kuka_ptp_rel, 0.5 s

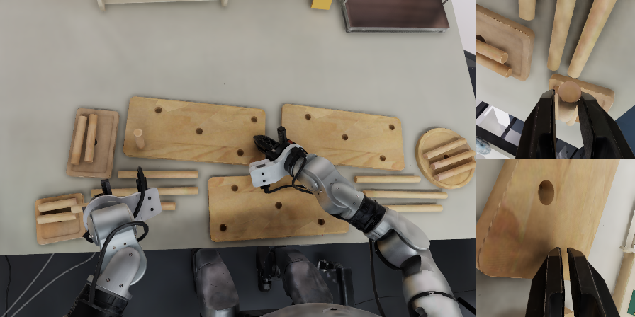R joints -56 -20 58 16 -30 18 30, 379 47 25, 58 52 -62, 54 32 78, 4. L joints 14 86 9 -26 21 44 -69, 222 355 70, 28 36 -89, -90 -23 -37, 14. Camera 146 204 704, 26 -15 -95, 0 -99 16

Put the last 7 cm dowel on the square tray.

R: PTP_REL {A1 0.06, A2 0.08, A3 0.03, A4 0.21, A5 -0.04, A6 -0.12, A7 -0.15}
R: GRIP(4.0)
L: PTP_REL {A1 9.45, A2 -0.65, A3 -0.76, A4 -0.58, A5 7.56, A6 2.72, A7 3.47}
L: GRIP(0.0)
